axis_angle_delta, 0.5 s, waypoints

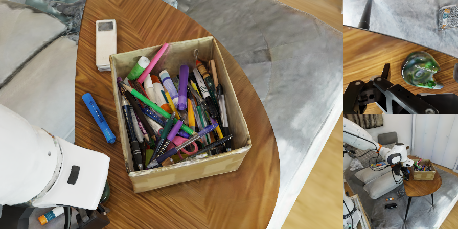R 541 -53 15, 17 -4 -98, 26 96 0, 84. Camera 528 -239 557, 36 29 -89, 65 -76 1

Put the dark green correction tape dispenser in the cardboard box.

position: -0.1 0.0 0.0; rotation: 0.01 0.30 -0.95 0.3; gripper: 4.5
